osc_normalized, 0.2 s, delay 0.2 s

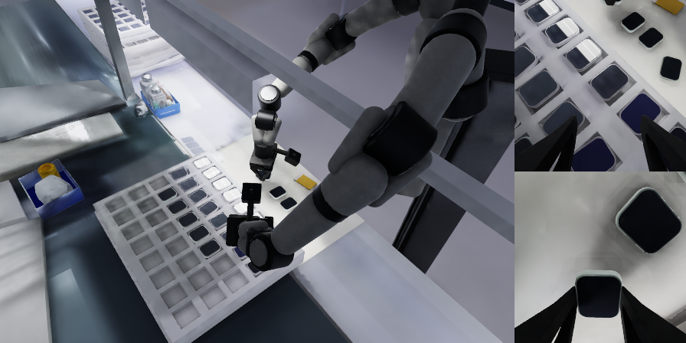R 383 34 24, 0 0 -100, -6 100 0, 36. L 335 303 120, 16 -70 -70, -98 -22 0, 55. Camera 170 806 846, 20 -67 -71, -96 -29 0

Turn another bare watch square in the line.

[-0.018, 0.001, 0.023, 0.003, -0.006, 0.205, 0.34, 0.000, 0.000, 0.000, 0.000, 0.000, 0.000, -0.21]
